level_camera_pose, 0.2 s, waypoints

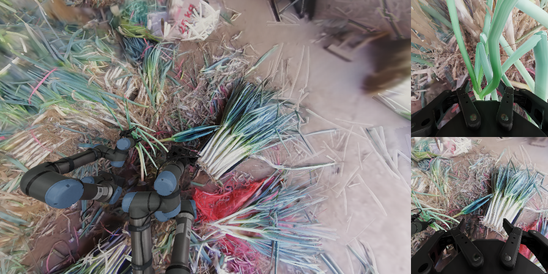R -110 868 106, 13 86 50, 96 1 -28, 88. L -581 1305 245, -17 96 23, 90 6 42, 70. Camera 1489, -1 98 21, 100 1 0
R472717277513586550596501472088 L355826311483596523590506542070

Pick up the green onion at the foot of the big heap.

R472717277513586550596501472083 L355827311483596523590506543048
